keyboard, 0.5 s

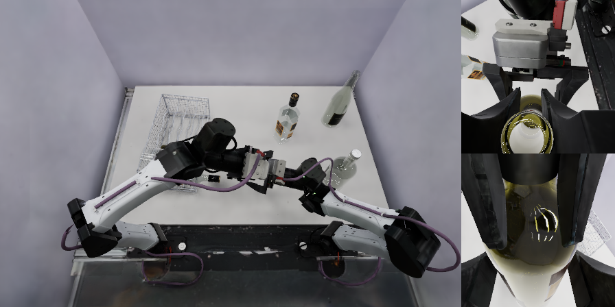R 44 721 357, -97 -10 20, 22 -40 89, 75. L 78 643 318, 88 47 5, -16 38 -91, 27. Camera 961, 0 87 49, 100 0 0

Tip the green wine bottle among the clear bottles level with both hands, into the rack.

R> a10 r10 w19 i19 q2 x41 L> a10 f2 s1 i20 q3 x27
